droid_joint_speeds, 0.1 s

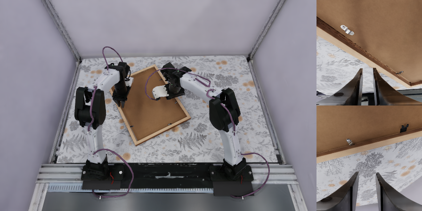R joints 35 125 106 -57 4 -76, 411 -65 84, 22 10 -97, 91 35 24, 27. L joints -12 119 93 -65 -2 3, 353 242 59, -1 4 -100, -25 -97 -3, 15. Camera -158 19 959, 49 2 -87, 1 -100 -2

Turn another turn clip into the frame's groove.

[0.28, -0.21, -0.29, -0.27, -0.07, 1.03, 0.77, 0.34, 0.46, 0.74, -0.26, 0.01, -1.03, 0.83]
